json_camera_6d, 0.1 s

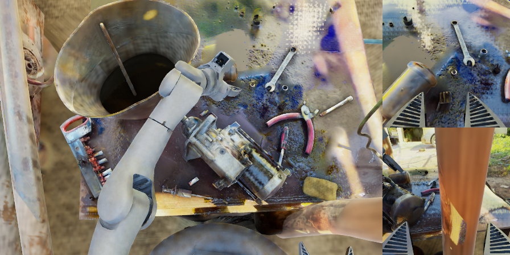R 365 329 924, 9 -76 64, 99 10 -3, 119. L 126 -143 1114, 44 -9 89, 70 66 -28, 64. Camera 1132, -2 -33 -94
{"right": {"position": [0.365, 0.329, 0.924], "rotation": [0.038, -0.638, -0.769, 0.995, 0.096, -0.031], "gripper": 0.119}, "left": {"position": [0.126, -0.143, 1.114], "rotation": [0.560, -0.748, -0.356, 0.699, 0.657, -0.281], "gripper": 0.064}}

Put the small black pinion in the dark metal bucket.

{"right": {"position": [0.365, 0.329, 0.924], "rotation": [0.038, -0.638, -0.769, 0.995, 0.096, -0.031], "gripper": 0.119}, "left": {"position": [0.130, -0.138, 1.125], "rotation": [0.554, -0.751, -0.360, 0.698, 0.654, -0.290], "gripper": 0.066}}
